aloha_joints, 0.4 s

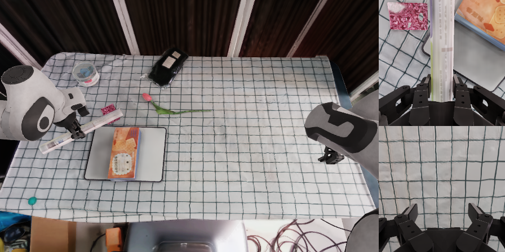R joints -3 12 -22 -133 7 144 12, 471 -468 115, 0 0 -100, -100 -4 0, 80. L joints 70 20 -53 -134 25 142 10, 489 388 104, -1 -1 -100, -83 -55 2, 30. Camera 188 -27 865, 41 2 -91, 6 -100 0
[1.219, 0.344, -0.926, -2.339, 0.442, 2.487, 0.166, 0.36, -0.048, 0.211, -0.383, -2.330, 0.130, 2.520, 0.218, 0.94]

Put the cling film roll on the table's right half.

[1.114, 0.276, -0.969, -2.416, 0.406, 2.538, 0.023, 0.01, -0.048, 0.211, -0.383, -2.330, 0.130, 2.520, 0.218, 0.94]
